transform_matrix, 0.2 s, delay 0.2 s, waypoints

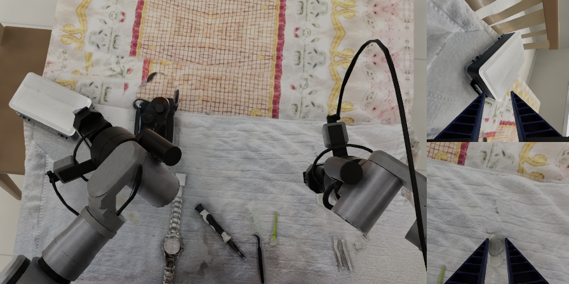R 421 -217 52, 39 9 -92, 24 -97 0, 27. L 469 301 85, 45 65 -61, 49 39 78, 42. Camera 147 -8 1104, 29 3 -96, 10 -100 0
right matrix: 0.891 0.240 0.386 0.421 0.221 -0.971 0.095 -0.217 0.398 0.001 -0.918 0.052; gripper: 0.027
left matrix: -0.747 0.486 0.454 0.469 0.650 0.391 0.652 0.301 0.139 0.782 -0.608 0.085; gripper: 0.042

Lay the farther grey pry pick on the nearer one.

right matrix: 0.905 0.184 0.385 0.391 0.169 -0.983 0.073 -0.221 0.391 -0.001 -0.920 0.054; gripper: 0.022
left matrix: -0.747 0.486 0.453 0.469 0.649 0.390 0.653 0.302 0.141 0.782 -0.607 0.085
